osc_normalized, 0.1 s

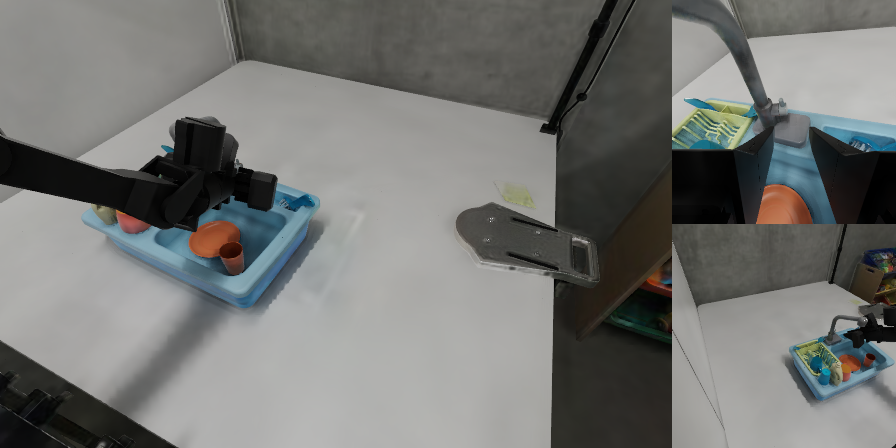R 619 28 163, 82 31 -48, 27 -95 -16, 33. Camera 206 -359 576, 65 28 -71, 40 -91 1

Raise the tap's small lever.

[-0.005, -0.007, -0.002, 0.000, 0.000, -0.005, -0.15]
